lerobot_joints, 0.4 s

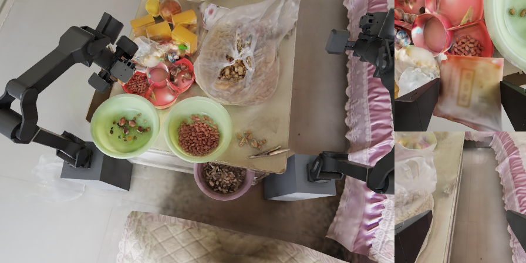R joints 0 70 74 -43 0 1, 358 -423 748, 79 -1 -62, -2 -100 -1, 86. L joints -27 85 72 -61 0 99, 283 280 604, 24 -13 -96, -78 56 -27, 64. Camera -164 9 1386, 30 1 -95, 6 -100 1
{"right_j1.pos": -0.4, "right_j2.pos": 69.8, "right_j3.pos": 74.3, "right_j4.pos": -42.5, "right_j5.pos": 0.4, "right_j6.pos": 1.1, "right_grip.pos": 100, "left_j1.pos": -26.7, "left_j2.pos": 85.3, "left_j3.pos": 72.1, "left_j4.pos": -61.1, "left_j5.pos": 0.4, "left_j6.pos": 98.8, "left_grip.pos": 74}

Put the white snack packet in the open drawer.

{"right_j1.pos": -0.4, "right_j2.pos": 69.8, "right_j3.pos": 74.3, "right_j4.pos": -42.5, "right_j5.pos": 0.4, "right_j6.pos": 1.1, "right_grip.pos": 100, "left_j1.pos": -19.8, "left_j2.pos": 89.5, "left_j3.pos": 72.6, "left_j4.pos": -61.5, "left_j5.pos": 3.9, "left_j6.pos": 101.4, "left_grip.pos": 72}
